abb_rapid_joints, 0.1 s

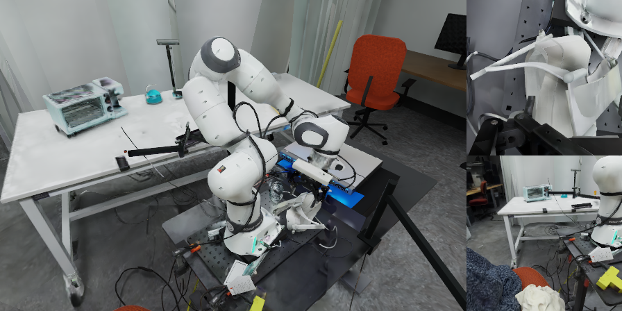R joints 99 -45 82 -161 49 116 -58, -50 -256 131, 4 33 -94, 98 19 10, 87. Camera -478 425 890, 64 -51 -58, -62 -78 0
MoveAbsJ [99.2,-44.6,81.7,-160.8,48.5,115.9,-58.4], vmax, fine, tool0;
g_MoveTo 87.5;

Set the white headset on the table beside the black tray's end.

MoveAbsJ [96.1,-43.0,87.4,-162.7,53.4,121.1,-59.8], vmax, fine, tool0;
g_MoveTo 87.8;
